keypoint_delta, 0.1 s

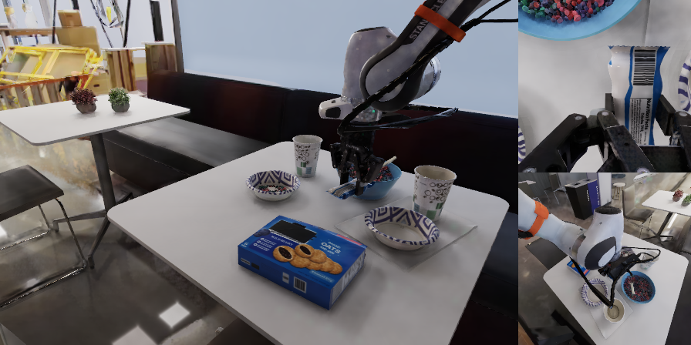R 220 356 724, 1 100 2, 57 1 -82, 44. Camera 436, 0 40 91, 100 0 0

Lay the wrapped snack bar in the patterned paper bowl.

R498500500494501496501499490
